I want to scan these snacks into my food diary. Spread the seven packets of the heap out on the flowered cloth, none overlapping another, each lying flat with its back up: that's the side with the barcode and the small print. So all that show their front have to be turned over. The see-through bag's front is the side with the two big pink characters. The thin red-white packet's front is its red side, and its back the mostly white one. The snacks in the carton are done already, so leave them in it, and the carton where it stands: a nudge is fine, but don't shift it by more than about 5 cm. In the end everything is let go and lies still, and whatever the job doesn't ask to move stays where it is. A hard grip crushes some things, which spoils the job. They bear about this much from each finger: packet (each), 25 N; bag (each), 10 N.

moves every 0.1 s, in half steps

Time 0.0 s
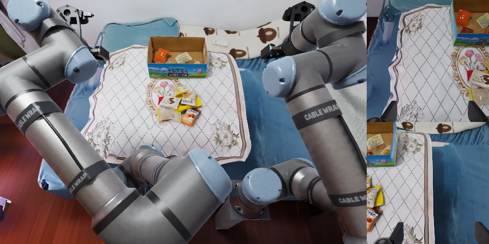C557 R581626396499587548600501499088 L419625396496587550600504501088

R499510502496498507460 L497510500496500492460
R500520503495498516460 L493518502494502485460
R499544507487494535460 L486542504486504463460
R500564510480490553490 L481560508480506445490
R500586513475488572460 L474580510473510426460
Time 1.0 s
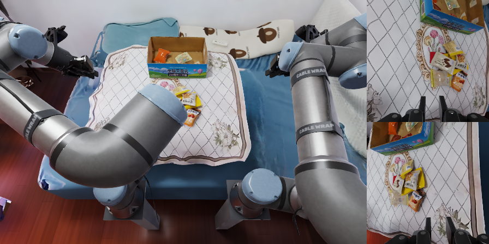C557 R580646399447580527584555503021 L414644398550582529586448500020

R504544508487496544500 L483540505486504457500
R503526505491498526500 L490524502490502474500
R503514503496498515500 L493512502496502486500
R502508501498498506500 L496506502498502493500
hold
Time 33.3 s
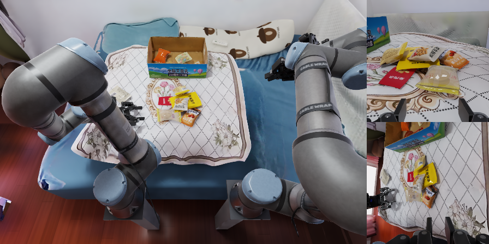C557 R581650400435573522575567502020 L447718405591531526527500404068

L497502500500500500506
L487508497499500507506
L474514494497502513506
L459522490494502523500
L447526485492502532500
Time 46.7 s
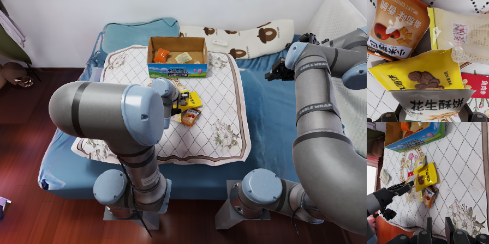C557 R581650400435573522575567502020 L490711422516587547401517503067

L418478461412456462500
L416478457410452458500
L416480457410448452500
L416482457411446451500
L418484459414442448500
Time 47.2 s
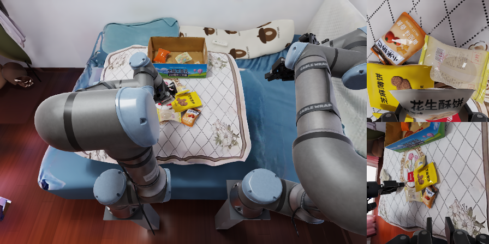C557 R581650400435573522575567502020 L477709416530595509410531468067

L421488461416440445500
L421490464420438443500
L423492465423436440500
L423496468426434439500
L422498470427432438500
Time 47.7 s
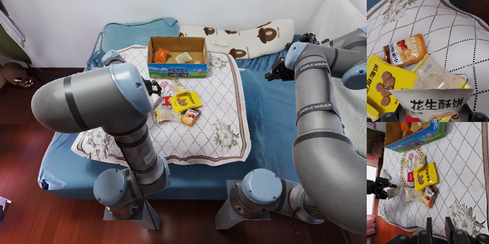C557 R581650400435573522575567502020 L466708410557581486437532430067

L423502471430432437500
L423506474431430436500
L423512474434430436500
L425518475437428435500
L431526477444434442500
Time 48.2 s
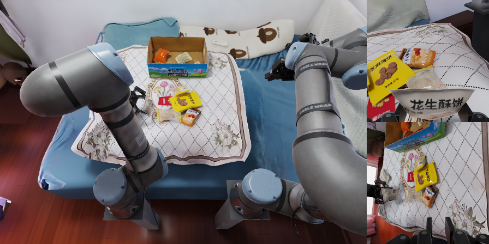C557 R581650400435573522575567502020 L454710406585552488475517405067

L438536481451440447500
L455544486463456460500
L466548491474468471500
L481544495484480482500
L490538497490490490500
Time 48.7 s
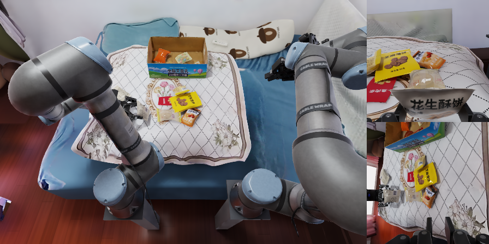C557 R581650400435573522575567502020 L448715404594533500499502400067

L494528498495494493500
L496518499
L497510500
L498506499
hold
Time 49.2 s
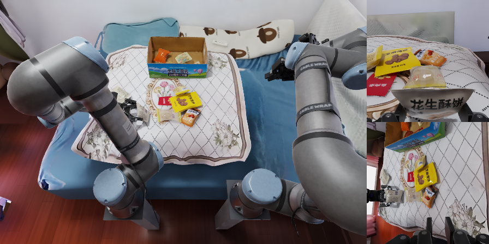C557 R581650400435573522575567502020 L447718404595531501501500400067

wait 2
L499502502499500502506
L497502500500500503506
L486508501500500510506
L473514501500500516506
L458518501500500526500
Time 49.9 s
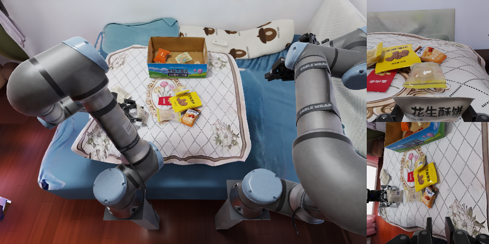C557 R581650400435573522575567502020 L446719404594534501501500400073

L445522501499500533500
L432516498499500536514
L423510499500500538514
L410498499500500531514
L400488499500500526514
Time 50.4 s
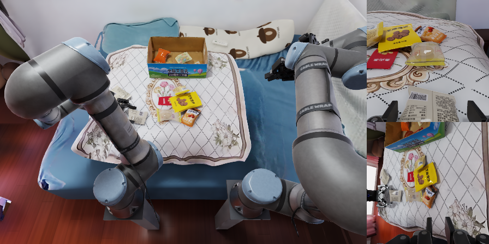C557 R581650400435573522575567502020 L436722403587549501501500400087

L402456500501500521500
L406428501500500518500
L428414500500500516500
L444410499500500513500
L464432499500500510500
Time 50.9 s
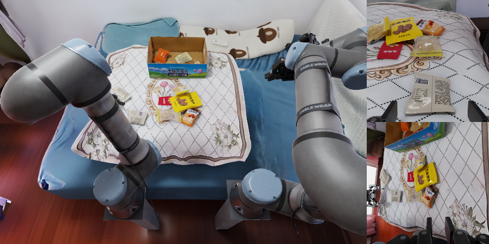C557 R581650400435573522575567502020 L424713404582557501501500400087

L480454499499500507500
L490472500
L494484501
L497490500
L497494500
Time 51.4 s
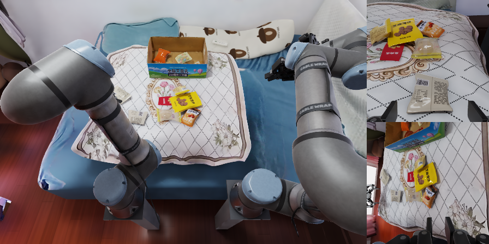C557 R581650400435573522575567502020 L422708403581559501501500400087

hold
hold
hold
hold
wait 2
L516502508497504503460
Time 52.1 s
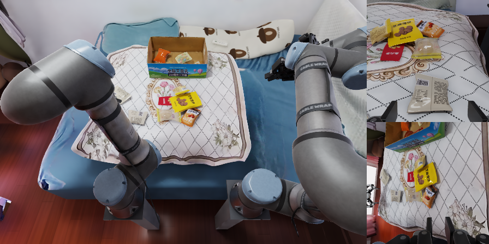C557 R581650400435573522575567502020 L421708404581559501501500400087

L531502515492506509460
L571504537485514521460
L602504555478520534490
L637504576472524547460
L663504592470526558464
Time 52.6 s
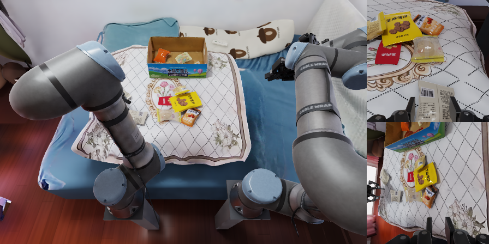C557 R581650400435573522575567502020 L432709409572568489494490401047

L681502601475522565475
L691502607479520570475
L697502609489516571488
L700502612496512571500
L702504613506506569500
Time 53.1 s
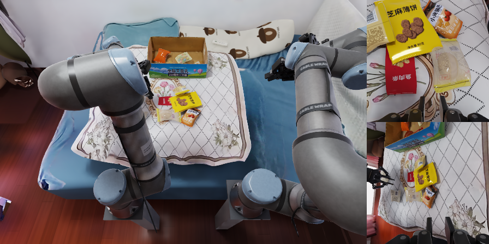C557 R581650400435573522575567502020 L460709425542587475490477403022

L704506614514504568500
L705508616523498563500
L705512616530496558500
L694522610535492549500
L684532604538492542500
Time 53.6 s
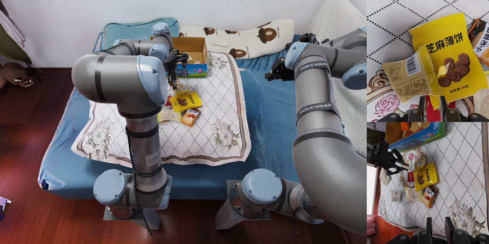C557 R581650400435573522575567502020 L489711442512598485497486401022

L649548583534492531500
L619562566528494523500
L580562542520496514500
L549558525512498507500
L527544512506498505500
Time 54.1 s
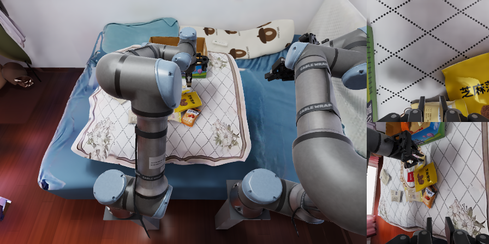C557 R581650400435573522575567502020 L505718452501600499500499400022

L513530506
L507518501
L504512498
L503508497
L501506498
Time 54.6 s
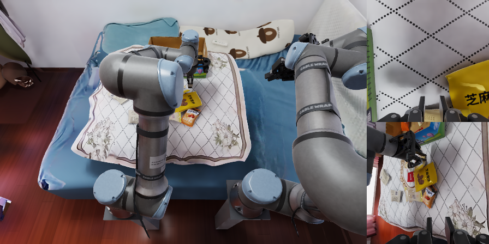C557 R581650400435573522575567502020 L506721452500600500501500400022

L501504498
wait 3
L500502500
L500504500
L500506500
L500506500
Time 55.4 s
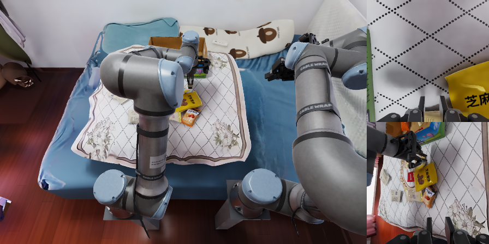C557 R581650400435573522575567502020 L506722452500600500501500400022

L500506500
L500506500
L500508500
L500508500
L500508500
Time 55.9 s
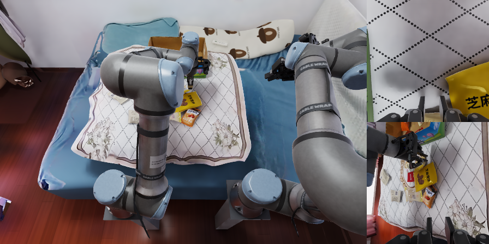C557 R581650400435573522575567502020 L506723452500600500501500400022

L500508500
L500508500
L499508502
L499506502
L500506503
